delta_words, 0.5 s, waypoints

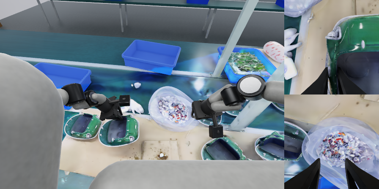R 239 496 359, -10 94 33, -99 -5 -16, 37. L -97 532 370, 50 86 4, 1 5 -100, 14. Base. Camera 651, 0 72 70, 100 0 0

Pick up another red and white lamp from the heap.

R left 28 down 64 away 52 tipaway 3 ccw 8 tipright 3 open 1 L close 14 B500500500
